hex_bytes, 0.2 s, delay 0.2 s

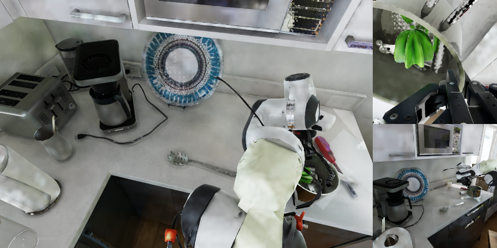R 467 677 404, 39 88 -27, 12 24 96, 11. Camera 798, 0 77 64, 100 0 0

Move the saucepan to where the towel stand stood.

81D812845800800800FFE
